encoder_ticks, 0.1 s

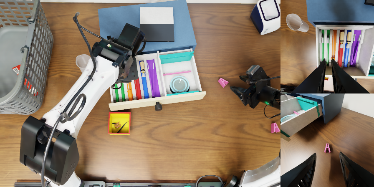R joints -32 106 52 -17 -55 -66, 365 -309 71, 59 60 -55, 72 -70 1, 53. L joints -26 104 89 -63 -8 -34, 357 102 159, 25 4 -97, 15 -99 0, 15. Camera 33 39 898, 33 0 -94, 0 -100 0
1685,3255,2642,1859,1421,1302,53,1747,3230,3060,1332,1959,1665,15

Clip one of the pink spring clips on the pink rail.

1720,3320,2615,1987,1436,1366,52,1747,3229,3060,1332,1959,1665,14
